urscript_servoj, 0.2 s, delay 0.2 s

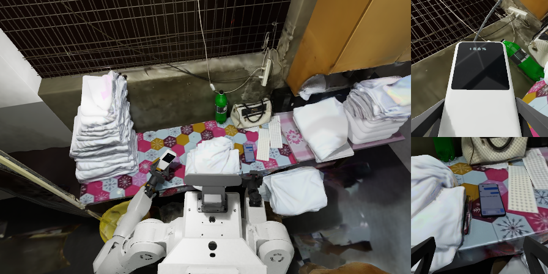R joints 30 -3 -2 125 -4 -26 0, 453 -240 147, 93 0 -36, -1 -100 -1, 89. L joints -17 39 -11 -94 -20 -45 -23, 497 298 179, 77 -48 42, -11 -74 -66, 68. Camera -117 7 1425, 55 2 -84, 2 -100 -1
servoj([0.5260, -0.0446, -0.0413, 2.1764, -0.0700, -0.4505, -0.0063]) # right
rq_move(2) # right
servoj([-0.3011, 0.6851, -0.1890, -1.6385, -0.3539, -0.7900, -0.4020]) # left
rq_move(62) # left

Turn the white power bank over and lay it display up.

servoj([0.5290, -0.0441, -0.0393, 2.1739, -0.0688, -0.4449, -0.0066]) # right
servoj([-0.3059, 0.8640, -0.3140, -1.6992, 0.5486, -0.7578, 0.1838]) # left
rq_move(94) # left
